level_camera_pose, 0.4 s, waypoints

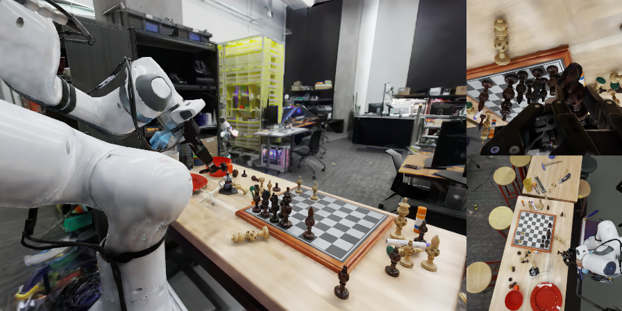R -65 202 660, 50 85 18, -36 1 93, 26. Camera 391, 0 24 97, 100 0 0
R484551415550585518464501593026

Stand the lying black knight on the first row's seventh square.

R513546402514597518485484598000
